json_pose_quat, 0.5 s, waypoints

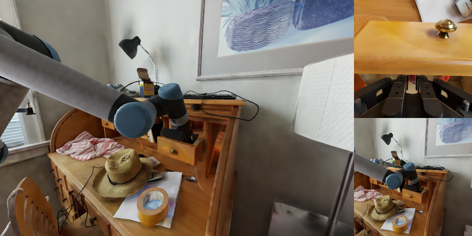R 661 -471 206, 51 -1 -86, 1 100 -1, 11. Camera 196 -695 436, 83 52 -19, 53 -85 1
{"arm": {"position": [0.661, -0.471, 0.206], "rotation": [0.264, 0.003, 0.965, -0.004], "gripper": 0.011}}

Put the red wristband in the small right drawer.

{"arm": {"position": [0.663, -0.468, 0.198], "rotation": [0.260, 0.002, 0.966, -0.001], "gripper": 0.000}}
